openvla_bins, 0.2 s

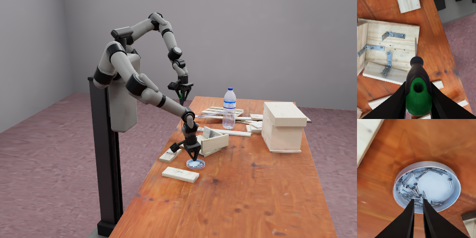R 80 199 1778, 17 91 38, -28 -33 90, 10. L 24 -113 1953, 0 94 34, -79 -21 58, 24. Camera 847, 0 -94 -34

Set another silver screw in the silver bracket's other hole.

129 130 130 128 125 124 32 128 128 128 128 128 128 38
